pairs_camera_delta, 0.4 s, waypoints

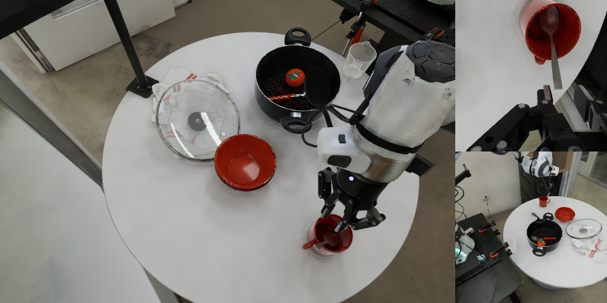R 206 134 569, -11 71 70, 56 62 -55, 30. Camera 758, -1 -45 -90

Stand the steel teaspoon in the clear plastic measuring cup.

position x=-9 y=+26 z=+10 rotation rx=-1.3 ry=+0.0 rz=+1.7 grip=+1
